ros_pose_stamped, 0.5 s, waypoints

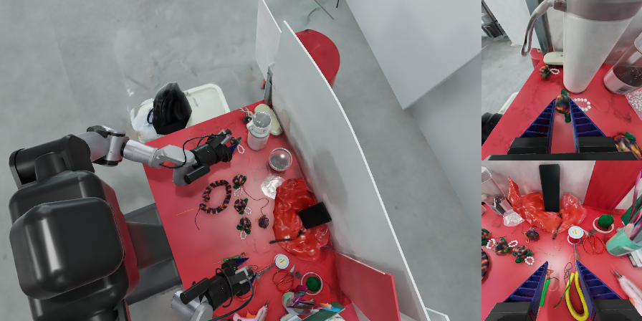R 355 -246 105, 76 10 -64, 14 -99 0, 58. L 474 230 76, 79 26 -55, 31 -95 0, 29. Camera 366 -113 1284, 8 21 -97, 93 -36 0
right_pose: {position: {x: 0.3548, y: -0.2459, z: 0.1049}, orientation: {x: -0.904, y: -0.064, z: -0.421, w: 0.028}}
right_gripper: {position: 0.0576}
left_pose: {position: {x: 0.4738, y: 0.2305, z: 0.0760}, orientation: {x: -0.871, y: -0.139, z: -0.466, w: 0.075}}
left_gripper: {position: 0.0293}

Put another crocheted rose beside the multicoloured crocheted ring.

right_pose: {position: {x: 0.3549, y: -0.2460, z: 0.1050}, orientation: {x: -0.904, y: -0.063, z: -0.421, w: 0.028}}
right_gripper: {position: 0.0575}
left_pose: {position: {x: 0.4568, y: 0.1624, z: 0.0573}, orientation: {x: -0.877, y: -0.097, z: -0.467, w: 0.052}}
left_gripper: {position: 0.0238}
